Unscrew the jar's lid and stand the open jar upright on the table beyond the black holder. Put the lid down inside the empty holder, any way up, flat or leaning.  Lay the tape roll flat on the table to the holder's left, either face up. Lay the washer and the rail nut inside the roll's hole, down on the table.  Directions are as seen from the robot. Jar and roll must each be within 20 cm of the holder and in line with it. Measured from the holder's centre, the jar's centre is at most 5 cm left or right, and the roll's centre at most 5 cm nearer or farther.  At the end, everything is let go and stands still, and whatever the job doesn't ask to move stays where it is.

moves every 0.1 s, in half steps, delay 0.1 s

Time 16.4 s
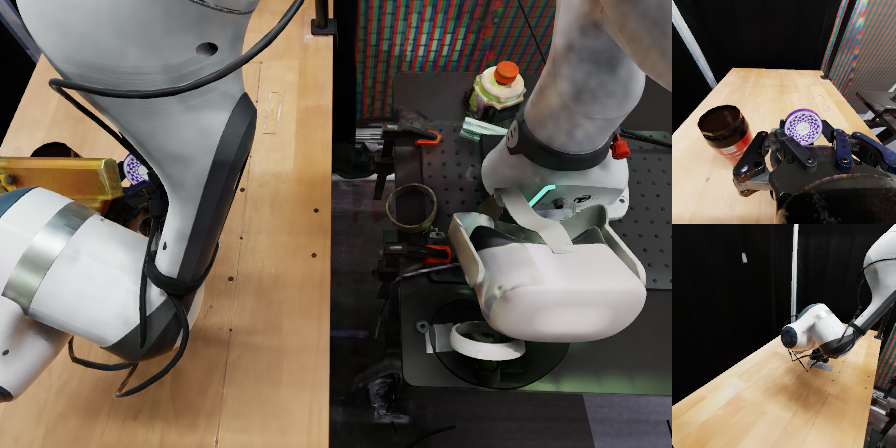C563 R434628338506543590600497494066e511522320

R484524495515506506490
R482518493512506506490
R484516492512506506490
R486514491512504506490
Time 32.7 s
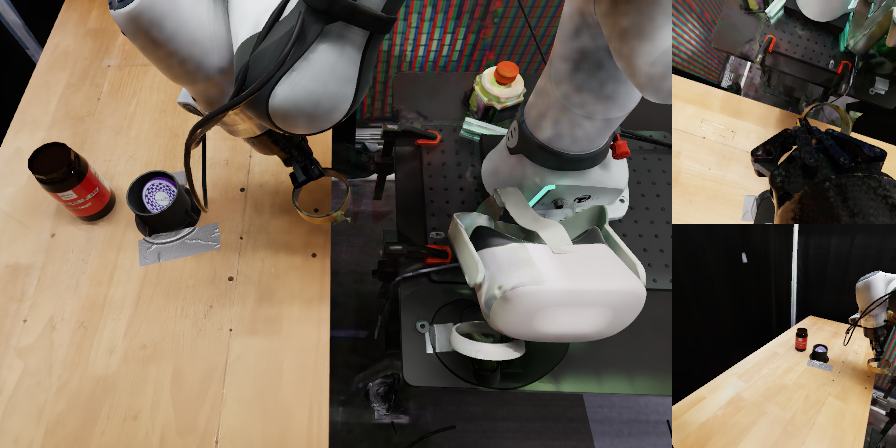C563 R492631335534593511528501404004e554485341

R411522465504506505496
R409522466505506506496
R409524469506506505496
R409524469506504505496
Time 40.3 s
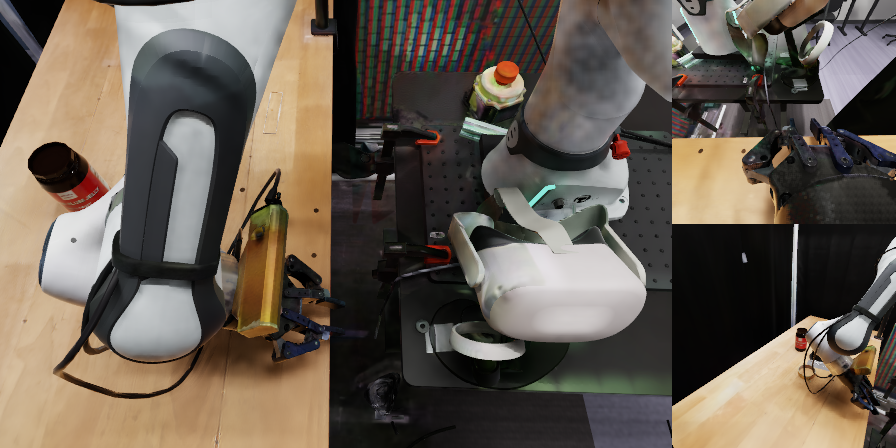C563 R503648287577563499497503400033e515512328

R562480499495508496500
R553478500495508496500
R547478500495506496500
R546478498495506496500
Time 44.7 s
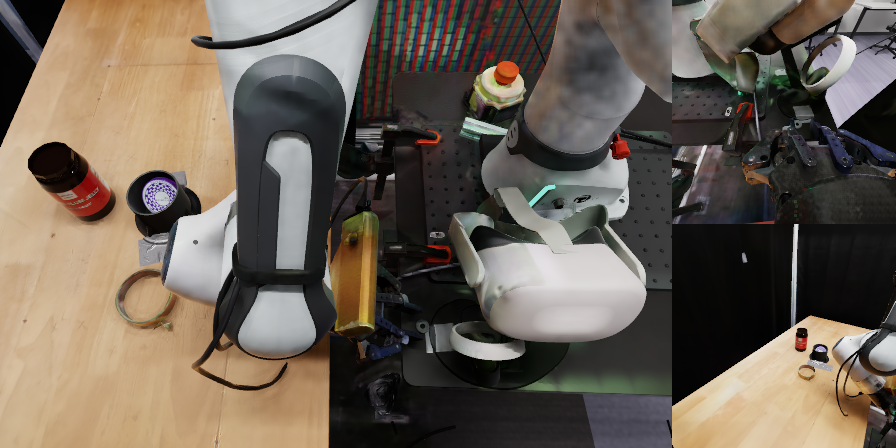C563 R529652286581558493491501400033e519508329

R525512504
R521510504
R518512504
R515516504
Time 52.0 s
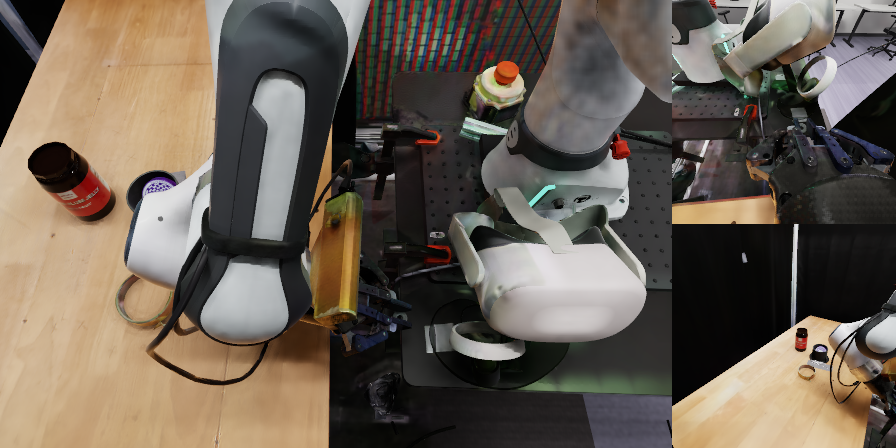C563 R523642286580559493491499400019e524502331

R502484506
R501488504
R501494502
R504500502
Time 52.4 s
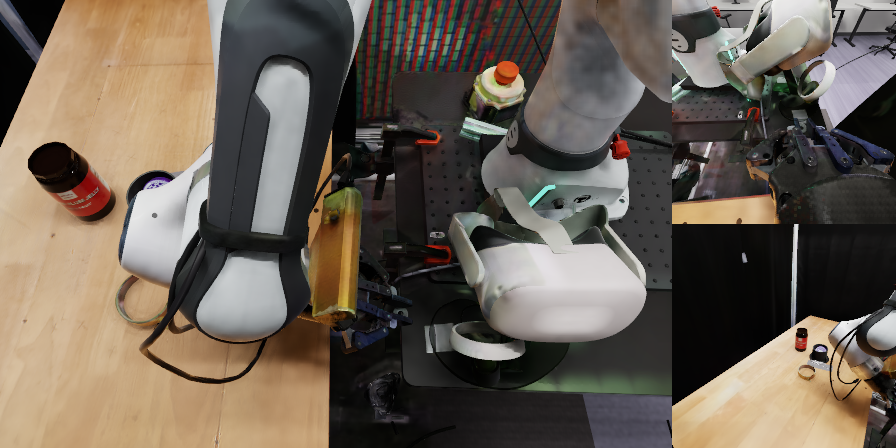C563 R523640286581559494492501400019e525501331

R504504502
R506504501
R503504500
hold
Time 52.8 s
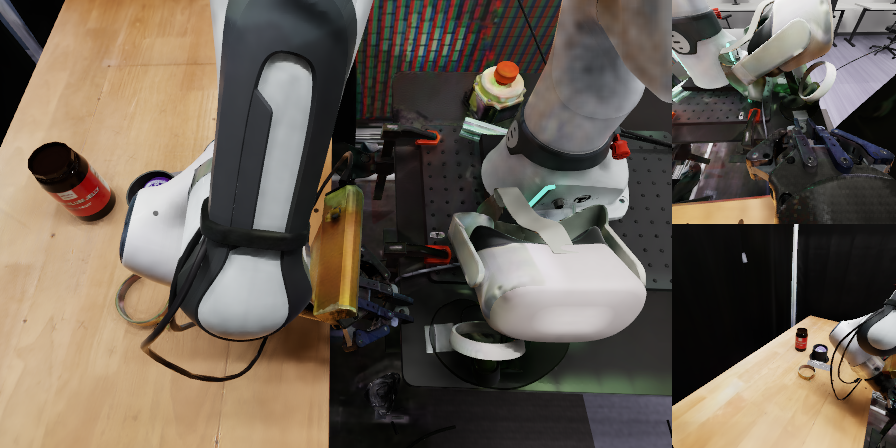C563 R523639287581559494491502400019e526501331

R498502497
R498502497
R498502497
R498502497
R498502497
R498502497
R498504497
R497504500
R499502498
hold
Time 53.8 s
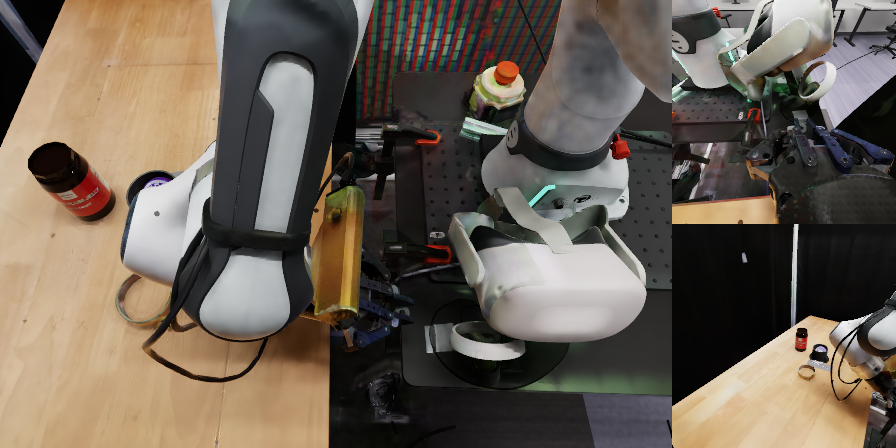C563 R523640287581559494491501400019e526501331

hold
R490502497e494504499
R464506495495496504490e488510497
R423510491492494509490e476520495
R375514487486490515490e463534490
R329520486486486521490e449550486
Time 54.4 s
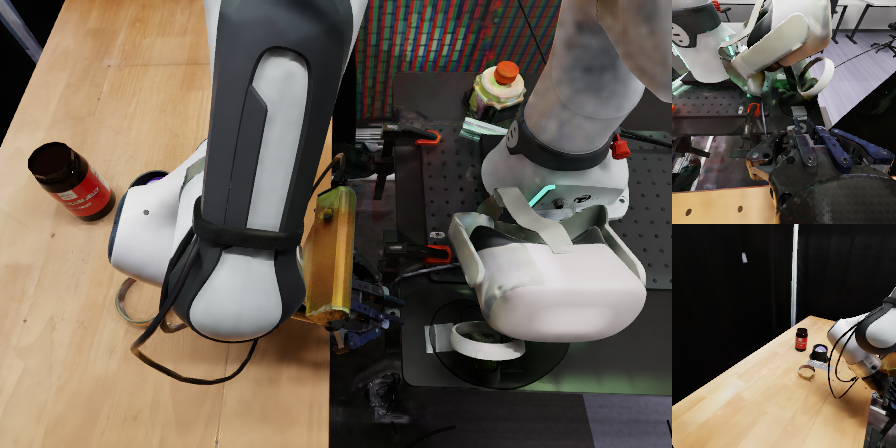C563 R516640286577563494493498400019e524502331

R296526491485482524490e437564480
R275530497486478525490e428578471
R265530507490474527490e426590465
R260526518495472526490e426598461
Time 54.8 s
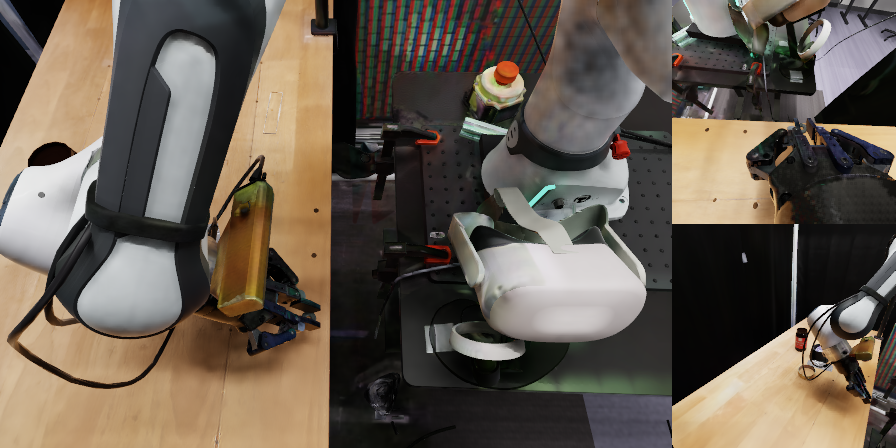C563 R488641286566575494501491400019e520506330

R265520527500470527490e429602459
R274514532505468526490e435604457
R292508534506468525490e442602456
R317502533510470523490e449598458
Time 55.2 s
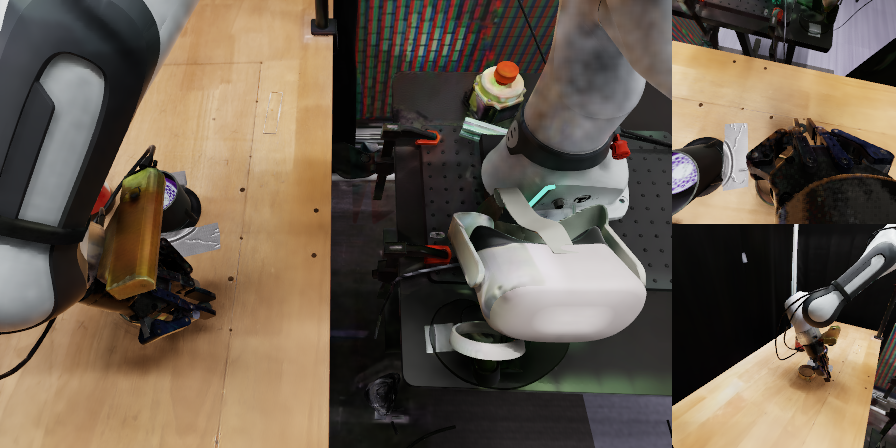C563 R453641291551586500514492401019e512516327

R348500527512472519490e457590460
R381498522512476513490e465580464
R420502513510480507490e474566469
R456508505508486501490e481550474
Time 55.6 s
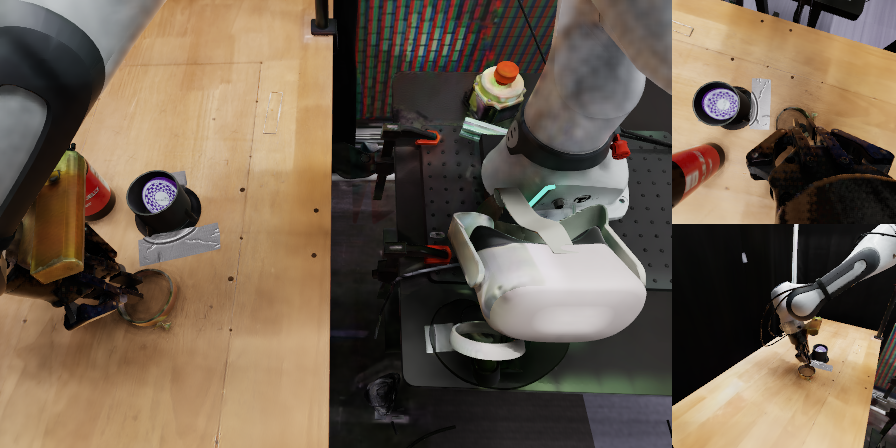C563 R431639295539592508525498403019e508524324

R480512503506490498490
R493512500506492495490
R497510502505492494490
R500508503504492495490
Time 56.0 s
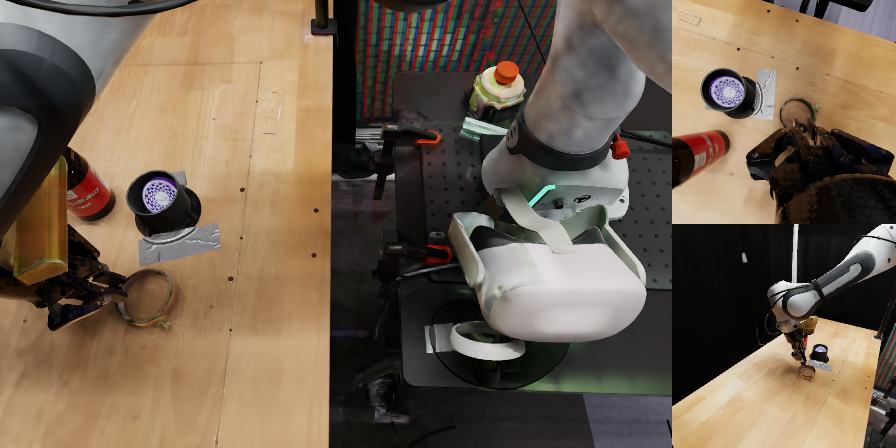C563 R427639295537592510528499404019e506528323

R500508503504494495490
R500508500505494496490
R499506498
R499504498
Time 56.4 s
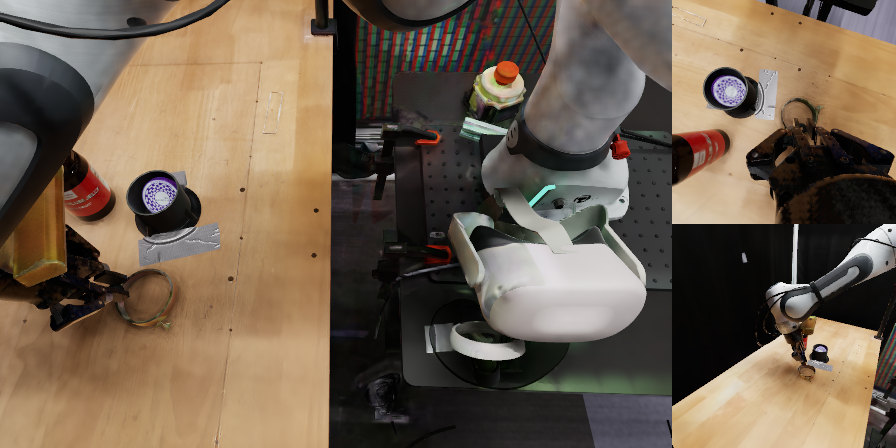C563 R427640296539591513530500405019e506529322

hold
hold
R501496504
hold
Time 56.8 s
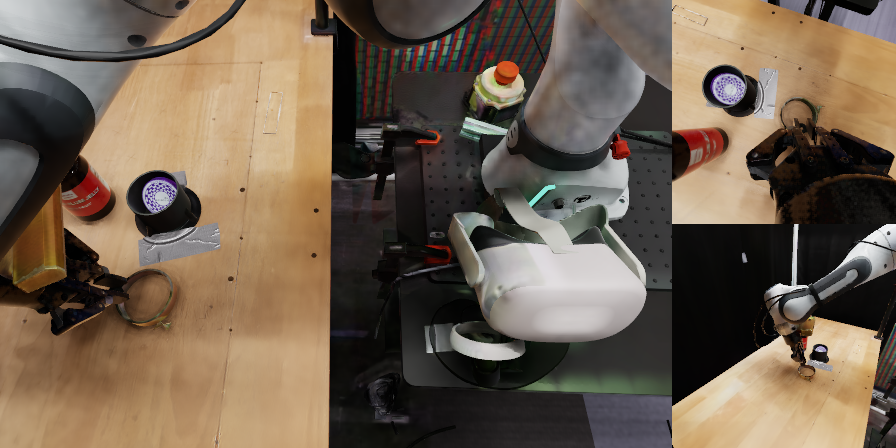C563 R427640295539591514531501405019e505531321

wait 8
R503498498
R503498498
R503498498
hold
hold
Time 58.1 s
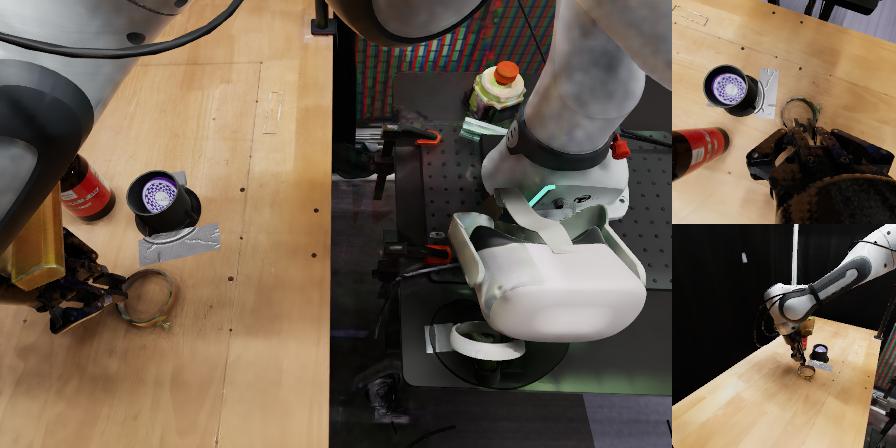C563 R426640295539591514531501405019e505531321

hold
hold
hold
R508522501
R511538502
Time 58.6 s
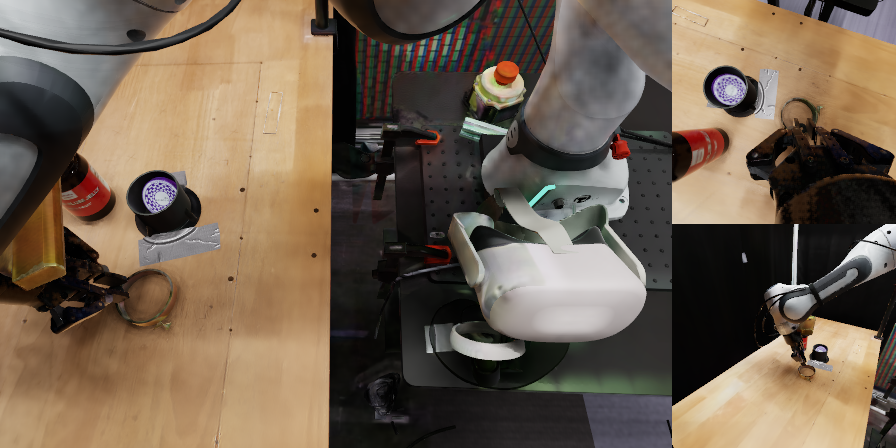C563 R427640296539591514531501405019e505530321

R513544500
R504548499
R498546497
R490544497
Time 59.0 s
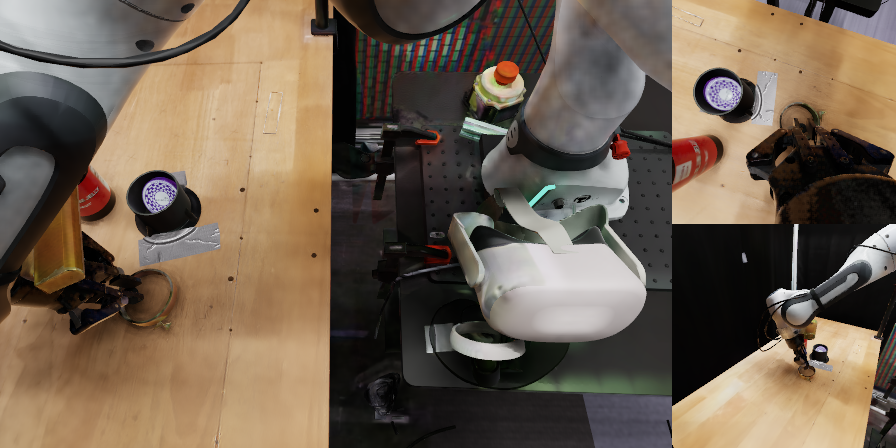C563 R430645296541590514531501405019e505531321

R486536495
R485534496
R484534495
R484532495
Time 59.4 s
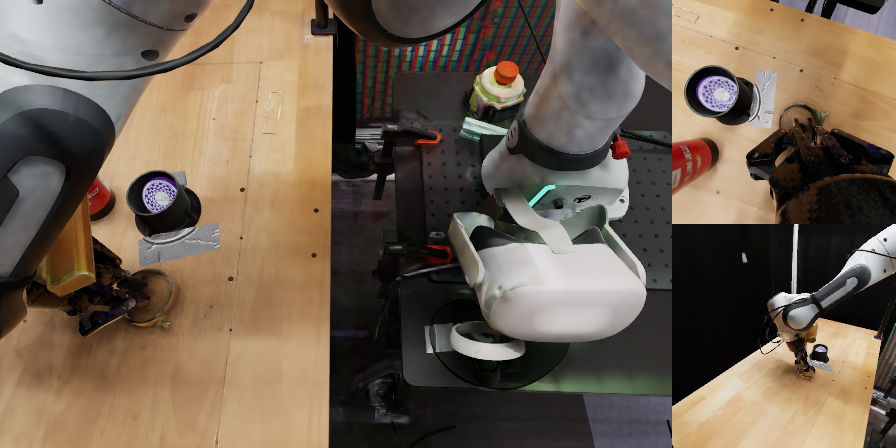C563 R431647296541590514531501405019e505531321

R484532495
R484532495
R484534495
R484534495
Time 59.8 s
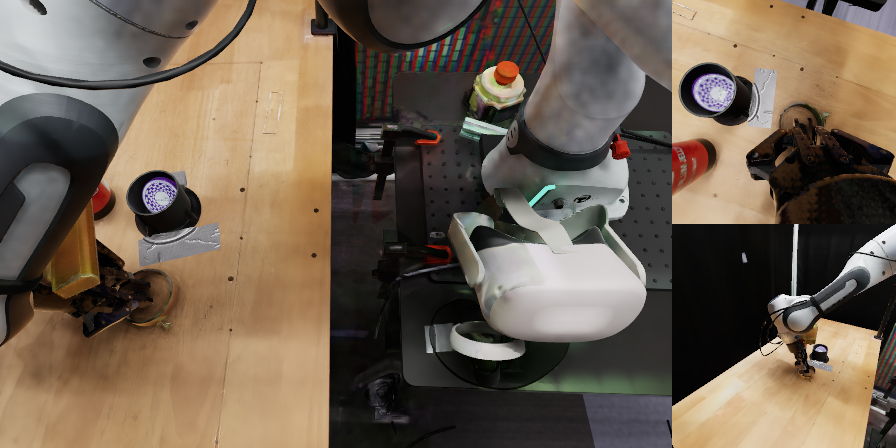C563 R431649296541590514531501405019e505532321

R484530495
R484526495
R482522496499502506514
R481520494499502506506
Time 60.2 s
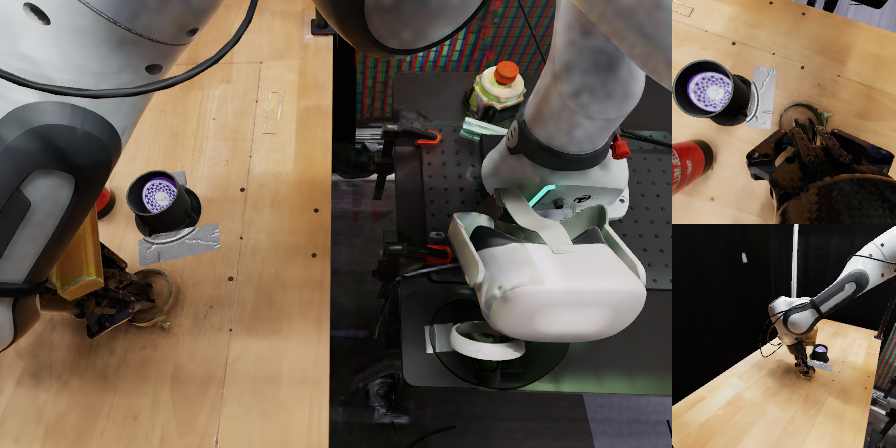C563 R431651296541590514531501405019e505533321

R485516496498502504506
R488512497
R490506497
R492500496
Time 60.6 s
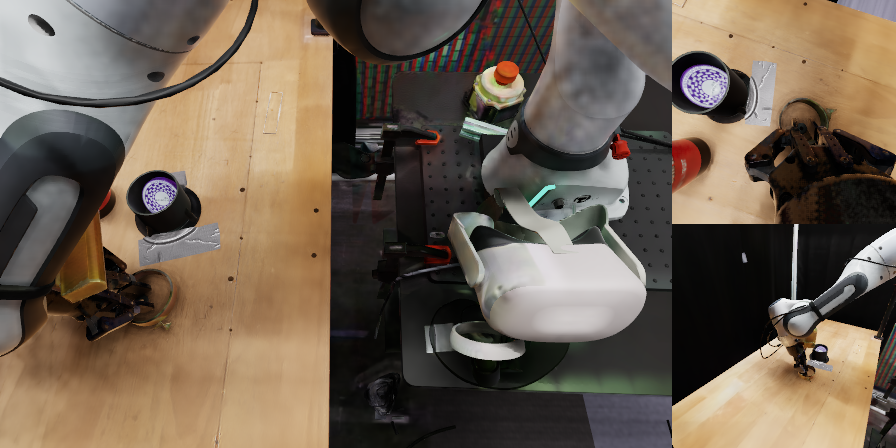C563 R430653296539591513531501405025e504534321

R495498496
R498498497
hold
hold
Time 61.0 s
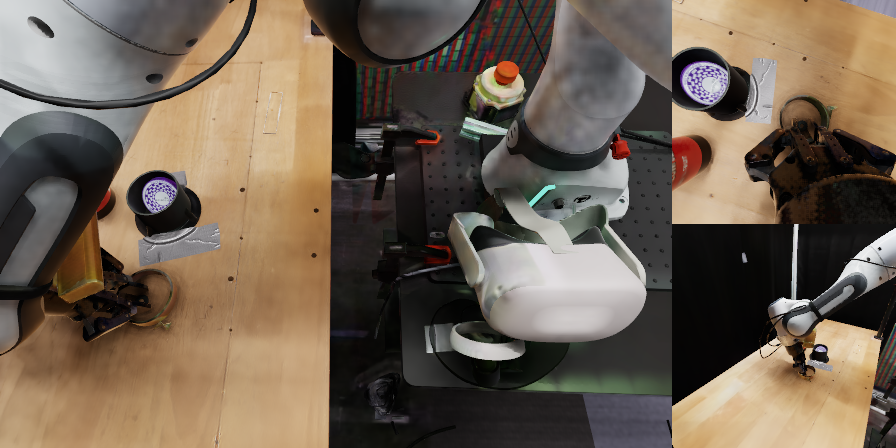C563 R429653296538591513531501405025e504534321

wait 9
R503488500
R501480502
R500458500
R500438500
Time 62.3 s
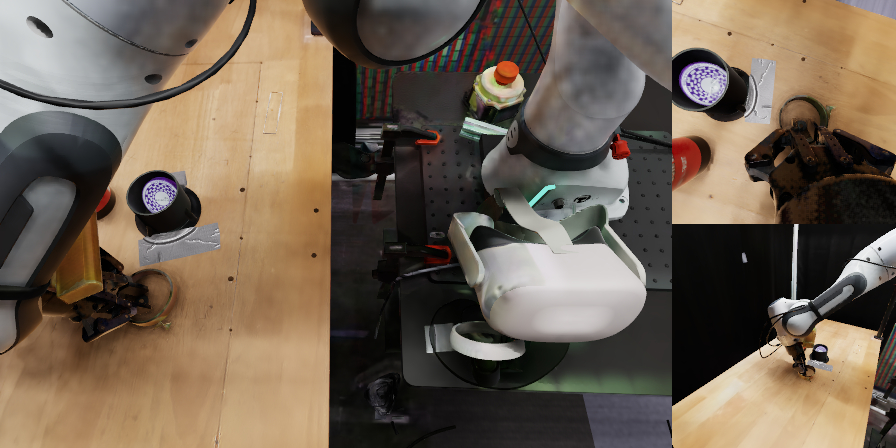C563 R429653296539591513530500405025e504534321

R518414507502502499495
R534396512500504497495
R560412523501508494495
R584434532501510494500
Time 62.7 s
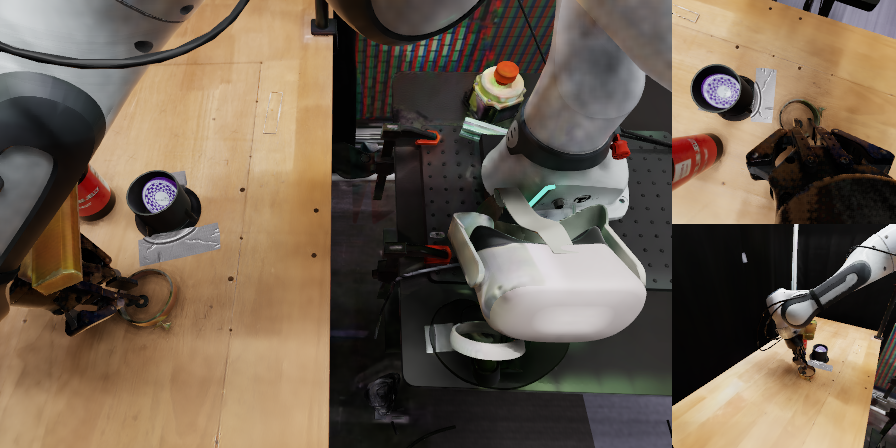C563 R429643296540591512529500404020e506530321

R600460540501512492500
R612478543501514492500
R612486543501514494500
R610488543500514497500
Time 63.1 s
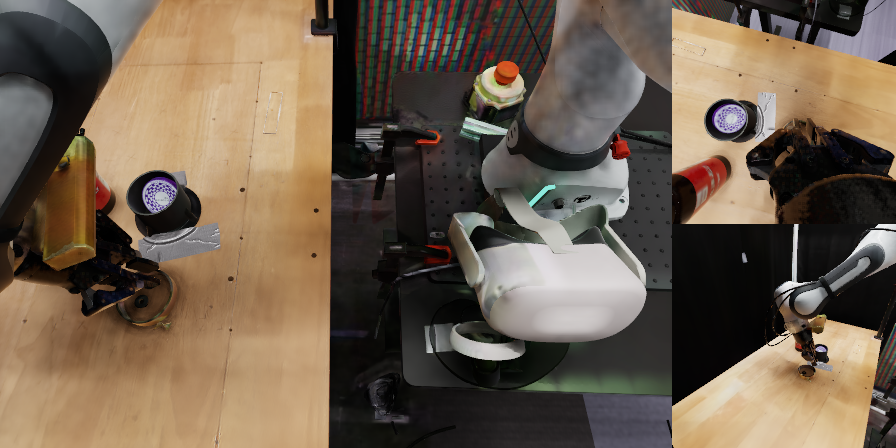C563 R440637300546588510523499403019e511520324

R607486542500514497500
R607484542500516497500
R607484542500516497500
R605486543500516500500
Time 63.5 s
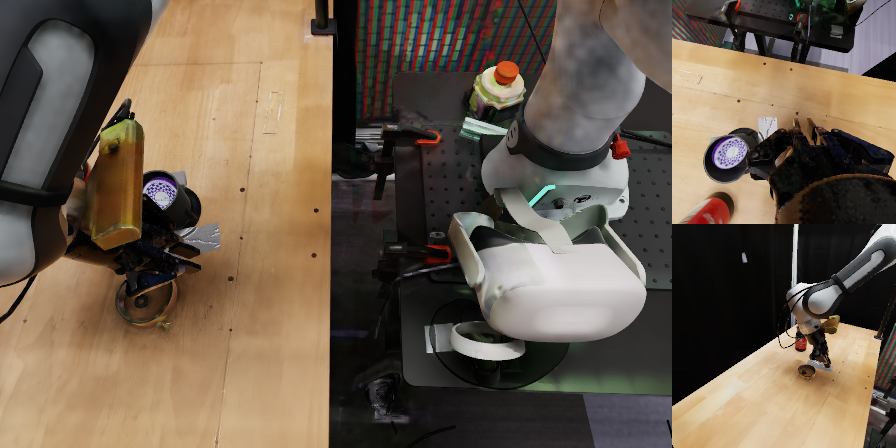C563 R453636305551586507516499401019e516512327

R604486545500516500500
R604486545500516500500
R604486542502516499500
R604486542502514499500
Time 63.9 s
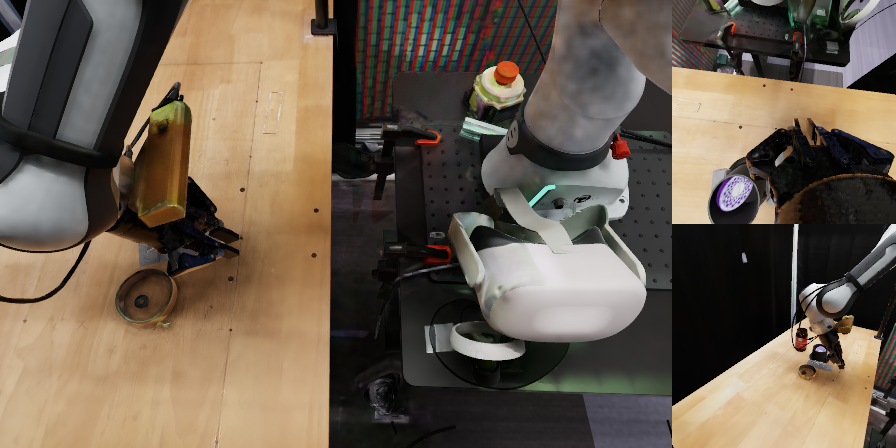C563 R466635310555583503509498400019e522505330

R603488540500514500500
R601488541501516502500
R601490541501516502500
R603490540501516502500
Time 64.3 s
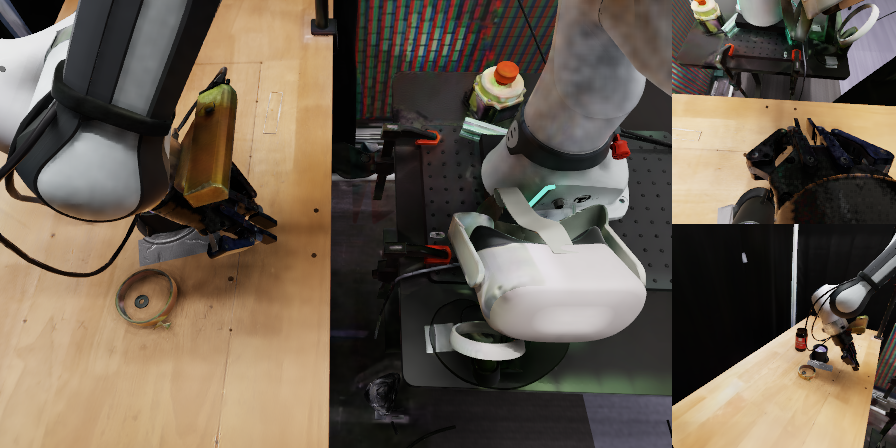C563 R479634315559581500502499400019e527499333

R603494537501514502500
R605496536501514502500
R605500533501514502500
R604502532500514503500
